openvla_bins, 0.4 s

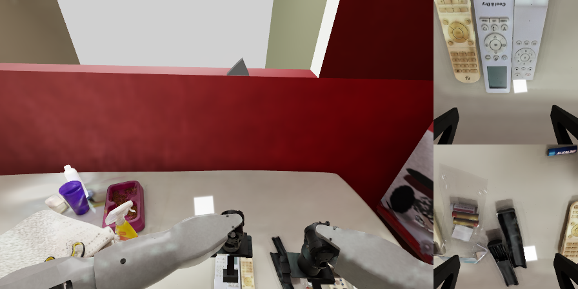R 250 402 636, 1 82 58, -100 -2 4, 89. L 45 364 722, 2 70 71, -100 -2 4, 89. Base. Head 0 36. Camera 840, 0 -82 -58

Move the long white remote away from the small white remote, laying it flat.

128 128 128 128 128 128 253 128 128 128 128 128 128 252 144 124 128 128 128
